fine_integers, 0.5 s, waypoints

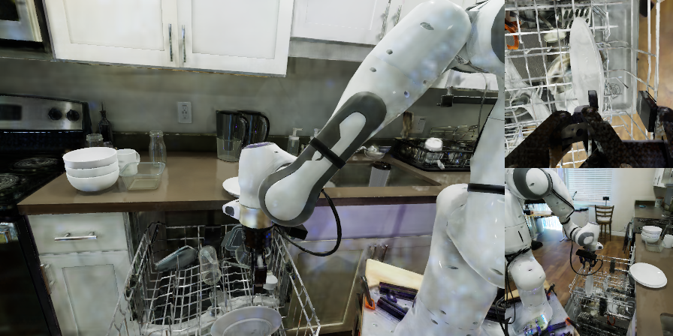R 399 101 -54, -9 7 -99, -53 84 11, 40. Camera 224 544 419, 40 -85 -34, -89 -44 6
39946,10109,-5380,8544,-29453,-1427,3953

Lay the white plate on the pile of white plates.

41352,9992,-6962,9635,-29406,-1997,3994
